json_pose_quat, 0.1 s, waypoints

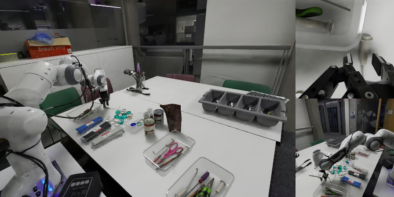R 618 452 38, -1 -1 -100, 93 37 -2, 40. Camera 27 -674 627, 65 64 -41, 68 -73 -7
{"arm": {"position": [0.618, 0.452, 0.038], "rotation": [0.003, -0.560, -0.828, 0.008], "gripper": 0.040}}

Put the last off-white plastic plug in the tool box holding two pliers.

{"arm": {"position": [0.623, 0.460, 0.021], "rotation": [0.001, -0.562, -0.827, 0.004]}}
